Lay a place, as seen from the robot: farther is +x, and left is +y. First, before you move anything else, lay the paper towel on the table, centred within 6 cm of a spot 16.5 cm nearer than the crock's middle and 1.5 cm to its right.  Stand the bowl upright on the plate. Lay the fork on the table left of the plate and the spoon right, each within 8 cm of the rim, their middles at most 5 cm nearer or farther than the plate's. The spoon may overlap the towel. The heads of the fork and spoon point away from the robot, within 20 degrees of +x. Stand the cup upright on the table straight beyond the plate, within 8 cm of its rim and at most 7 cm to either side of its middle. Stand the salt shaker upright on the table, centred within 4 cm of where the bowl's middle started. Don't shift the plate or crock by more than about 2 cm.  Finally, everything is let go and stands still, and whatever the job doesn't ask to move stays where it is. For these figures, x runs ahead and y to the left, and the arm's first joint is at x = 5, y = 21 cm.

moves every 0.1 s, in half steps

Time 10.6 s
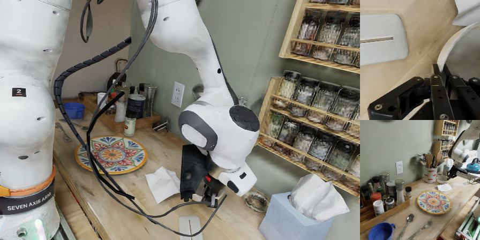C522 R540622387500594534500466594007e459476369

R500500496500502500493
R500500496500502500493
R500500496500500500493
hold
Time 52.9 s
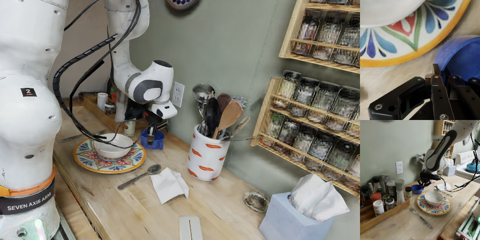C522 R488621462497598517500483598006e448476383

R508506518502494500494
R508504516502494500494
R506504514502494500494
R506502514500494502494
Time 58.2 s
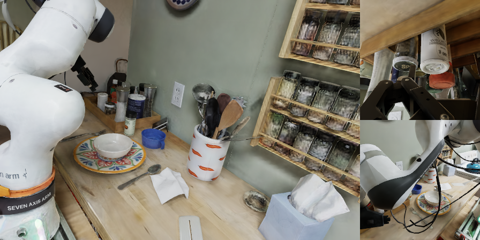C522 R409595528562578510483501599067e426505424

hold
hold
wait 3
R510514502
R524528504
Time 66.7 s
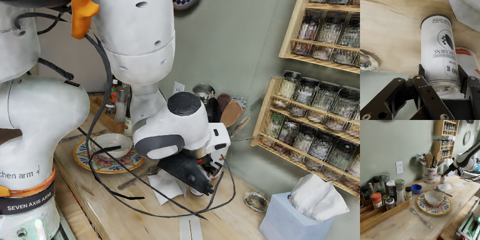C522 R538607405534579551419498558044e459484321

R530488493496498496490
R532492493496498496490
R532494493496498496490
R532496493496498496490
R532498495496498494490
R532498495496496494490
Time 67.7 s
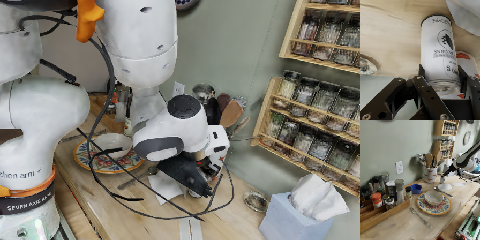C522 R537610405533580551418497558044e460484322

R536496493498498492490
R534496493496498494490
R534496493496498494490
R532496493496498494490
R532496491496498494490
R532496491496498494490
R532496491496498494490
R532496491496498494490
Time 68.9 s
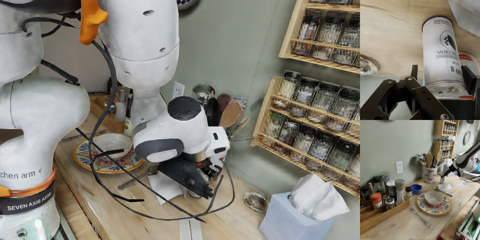C522 R538610405534579550418498558066e461485322

R530490495498498494527
R524492500498498496517
R512496500498500498508
hold
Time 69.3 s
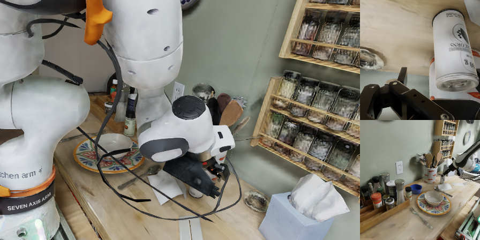C522 R542609405536579550418501557088e462485323

hold
R496502498
R498502496
R498502496
R498502496
R498502496
R488490496
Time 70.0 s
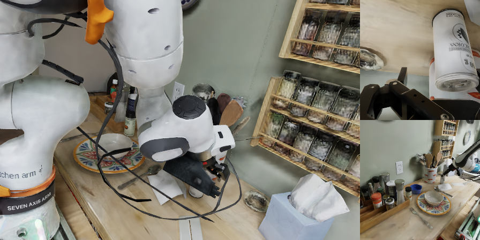C522 R542609405535579550418501557088e461484323

R478478494
R466452481
R455432465
R449418449
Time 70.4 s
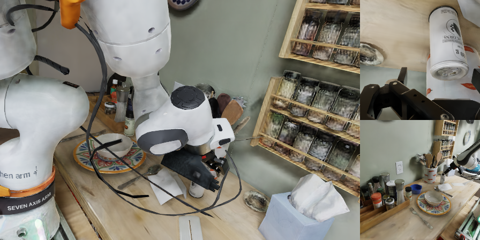C522 R539603403535580549418501557088e452482320

R447414439
R449418447
R453420459506500500500
R462432477508500498500
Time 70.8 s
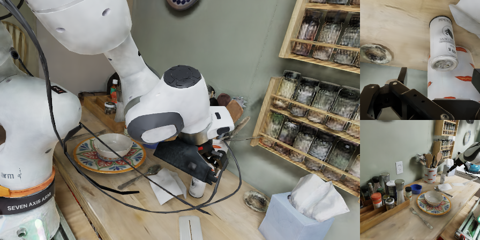C522 R534593393535581547418502557088e433481315

R468444489508500498500
R474462500508500498500
R478476506
R484484508
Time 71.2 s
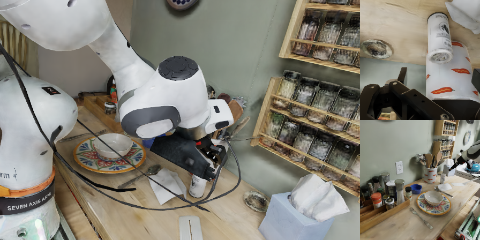C522 R532589392535580549418501557088e425483310

R486488506
R488490504
R488490504
R492492502
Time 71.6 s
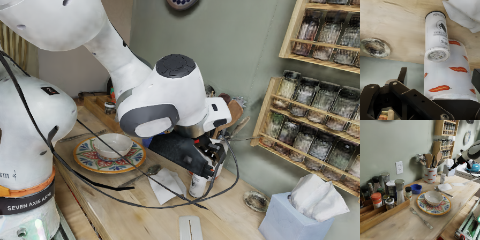C522 R531588392535579550418501557088e424484309

R496496500
hold
hold
hold
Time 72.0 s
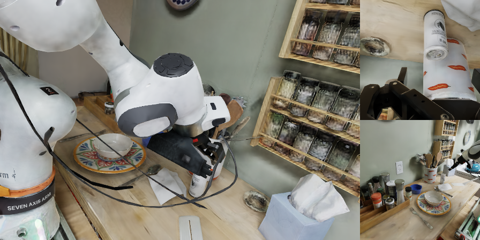C522 R530587392535579550418500557088e422485309

hold
hold
hold
hold
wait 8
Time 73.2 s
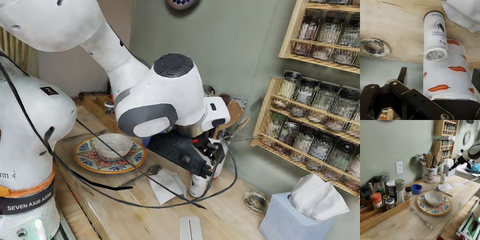C522 R530588392535579550418500557088e422484309

done
